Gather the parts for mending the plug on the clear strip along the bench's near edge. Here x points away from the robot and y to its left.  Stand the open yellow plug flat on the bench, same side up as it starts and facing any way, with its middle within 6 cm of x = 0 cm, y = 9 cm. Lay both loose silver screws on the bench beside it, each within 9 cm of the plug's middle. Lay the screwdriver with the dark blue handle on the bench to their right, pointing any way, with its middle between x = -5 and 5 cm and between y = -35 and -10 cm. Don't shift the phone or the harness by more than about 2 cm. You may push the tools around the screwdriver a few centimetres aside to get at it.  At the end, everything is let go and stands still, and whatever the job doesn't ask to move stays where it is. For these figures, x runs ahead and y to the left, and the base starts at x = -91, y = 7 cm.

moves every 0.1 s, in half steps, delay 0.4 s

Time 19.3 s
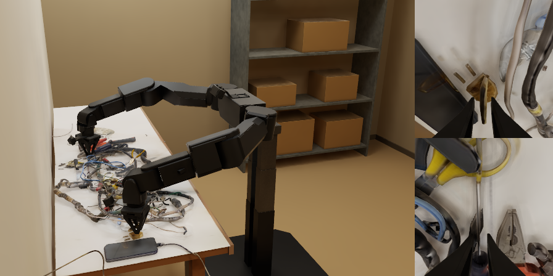C520 R368696735499600499418500557012e433622771 L447693568501600501521499598015e519617580

L500500500500500500495
L500500500500500500494
R499498504500504500497 L500492500
R496492505500508500497 L500486500
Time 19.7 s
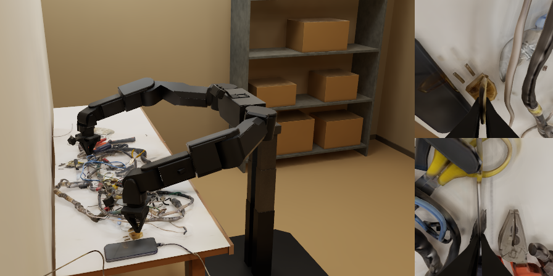C520 R368696735499600499417500556003e433622771 L447693568501600501521499598006e519617580

R496488505500510500497 L499478497
R497482503498512499497 L497474495
R496474501497510501497 L496472492
R496466501496508501497 L497470491
R497436497 L495446490
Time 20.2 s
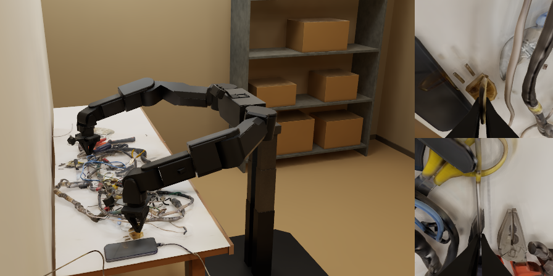C520 R368696736499600500420499561003e433622771 L448691567502600500521499598006e519616580

R494404494 L494424492
R491376495494500505497 L491404495502496507495
R492368498494500505497 L490396497502496507495
R494412500494502505497 L492432498502498507495
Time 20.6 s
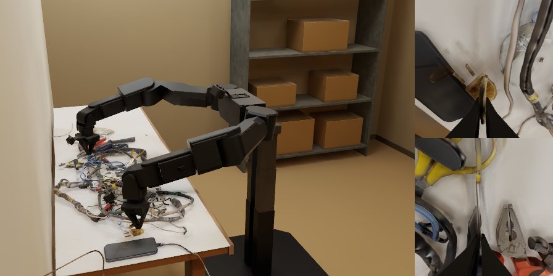C520 R368691736501600502423500564003e433619771 L448685567504600500522499598006e520613580

R496456501494502505497 L493470496502498507495
R499486504 L498496499
R501490504
R501490504
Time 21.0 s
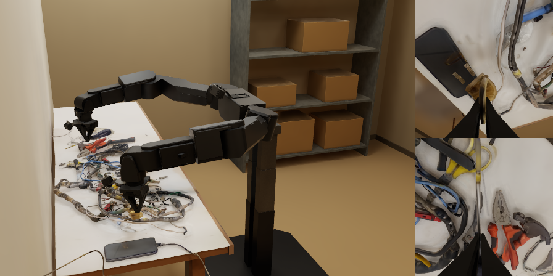C520 R367674735499600501423499564003e434613772 L448670566502600499521500598006e522609581

R501490504
R501492504
R499492504
R498492499
R499492497
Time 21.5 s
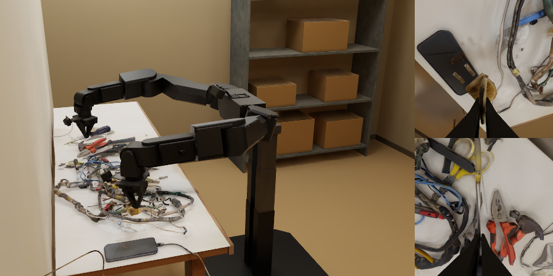C520 R367674735499600500423499564003e435611772 L447670566501600500522500598006e522608581

R499492497
R498494499
hold
hold
hold
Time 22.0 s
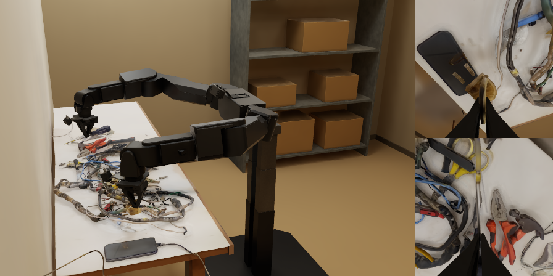C520 R367673736499600500423500564003e435611773 L447670566501600500521500598006e522608581

R510498501500496500497 L505498516501502498495
R523498501500490500497 L510494535500506500495
R537496503500484500497 L516492557500512500495
R542498505502482501497 L520488569500514500495
R547500504502482501497e517472533 L520488576500514500495e527476500
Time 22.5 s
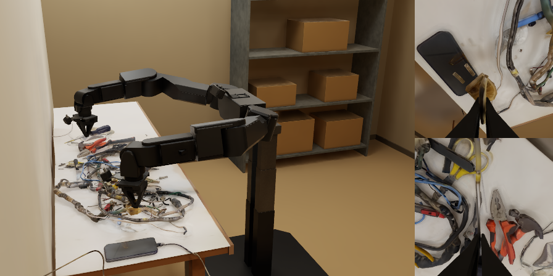C520 R368673735499600499422500563003e436610776 L447670567501600501520499598006e523608580

R549502503503482499497e516472528 L524490579498516499495e525476501
R554504508507482498497 L529494580497516497495
R553508510505484497497 L531502581499514497495
R536510511505488497497 L525504554499510497495
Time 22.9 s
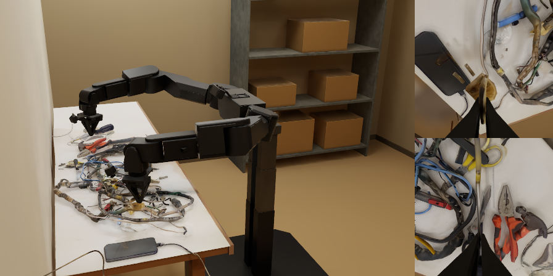C520 R374671735498600496417501555003e438607781 L449668577500600502524498597006e526607580

R535508509504486499497 L525502554499514497495
R541508509504482501497 L527502561498516499495
R539508508504484499497 L526500558498516499495
R539508510504482499497 L525500560498514499495
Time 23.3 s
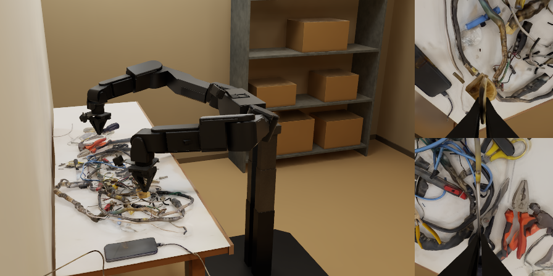C520 R384670735499600497411501546003e441604787 L453667591501600501530499595006e530604580

R543510509504476499497 L525500567498512499495
R543508509504478499497 L525500568498514499495
R541508511504482499497 L525500573498516499495
R544508507504482499497 L526498579498518499495
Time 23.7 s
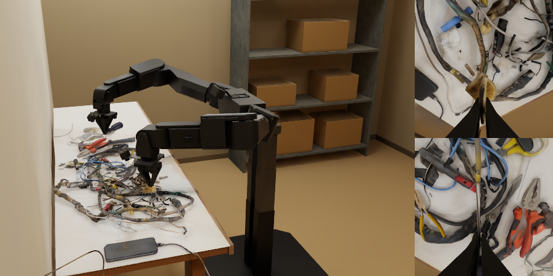C520 R391670736499600497406500534003e444603792 L456667602501600501536499593006e530603580

R548510509504480499497 L525496587498520499495
R547510510503480499497 L524494591498520499495
R548510509503480499497 L524494589498520499495e475470519
R547508510504480499497 L525494587497520501495e472468523
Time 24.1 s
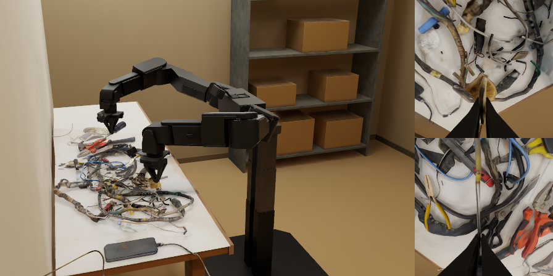C520 R399670736499600498402500522003e446602796 L460668613501600501541499591006e529601581

R534506506504486499497 L522496557496516499495
R536506507503486499497 L529506555497514497495
R543508509504482501497 L527504563499512497495
R551508510504480501497 L531502581497520497495
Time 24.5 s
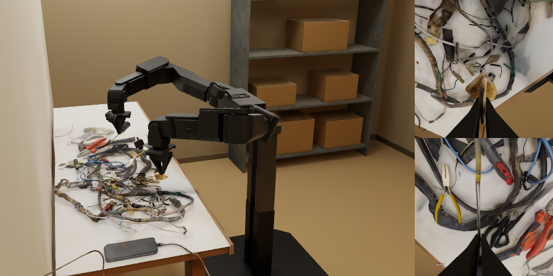C520 R407670737500600498400500509003e448601800 L463666628500600501549499587006e526598583

R557508505503476499497 L527502582496520501495
R559508506503474499497 L531506583498520499495
R554508508503476499497 L531508575498520499495
R561512506502476501497 L530516570498516499495e453478538
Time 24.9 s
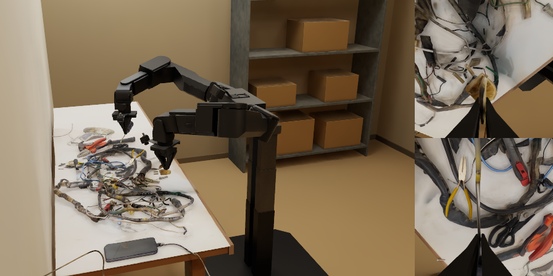C520 R415670737500600499400500497003e450601803 L466667639501600501553499585006e520595587

R569518507502474501497 L532526571499510497495e443486541
R578528506501482498497 L531534562495510496495
R574534504500492500497 L532540558497510495495
R565534506 L529534547497508497495
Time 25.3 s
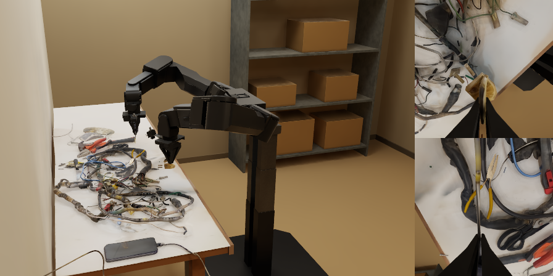C520 R424671738500600499401500484003e452602807 L469668652499600502557498582006e512593592

R565544506503496497497 L528536544499508497495
R563560507 L527542546499508497495e444534526
R568566509504496493497 L530546545497508495495e439544529
R555576513504496493497 L524558537499510497495
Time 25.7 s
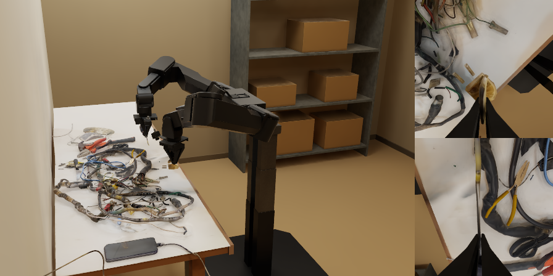C520 R437675738499600498403498477003e454603810 L472675662500600500558500581006e502593599

R538582512504496495497 L518566524500508500495
R527564513504500493497 L518548510499506497495
R520544510504500493497e489540503 L520534502497506495495
R510534507e492538504 L510524501496506501495
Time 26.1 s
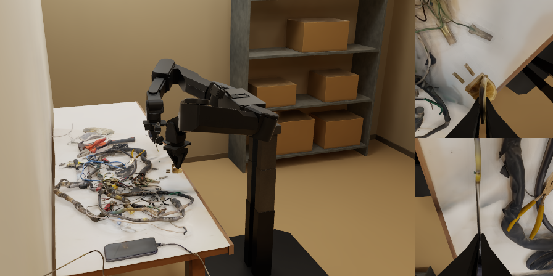C520 R445686738497600497403496476003e453608811 L473685670499600501558499581006e491600604

R508528502 L511522499496506499495
R503516503 L515516500497506497495e491514503
R501510503 L509506499
R503510503 L510504501
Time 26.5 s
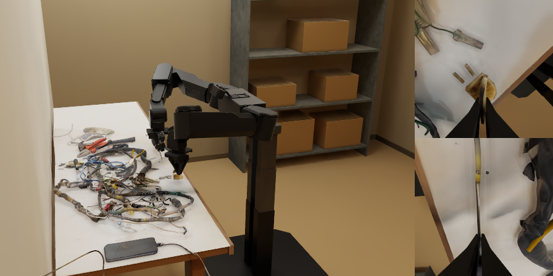C520 R448693739500600499403500476003e451613811 L474691671500600501559499581006e487605606

R503510503501500498523 L508500500500504500521
R501510503501500498523 L508500500500504500521
R501510503503500499519 L506500500500504500516
R503508503 L504500499
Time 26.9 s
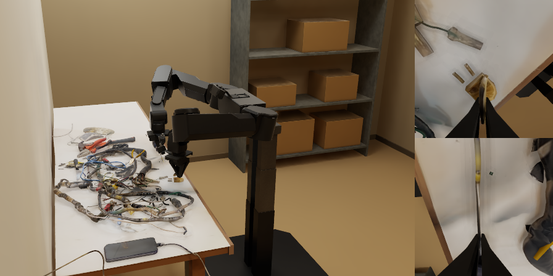C520 R448694739500600499403499476003e450614811 L475693671501600500559499581006e486607606

R502504501
hold
hold
R502488501 L500486500
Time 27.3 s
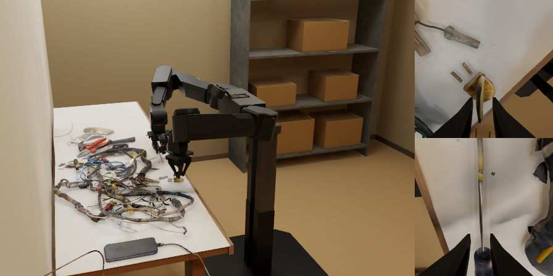C520 R449695739500600499403500476025e450615811 L476692671501600500561499580025e486607606

R500474500 L500472500
R499444497 L498442499
R493416496 L496422499
R489396495496500507500 L492402500
R495388496496500505500 L494394500
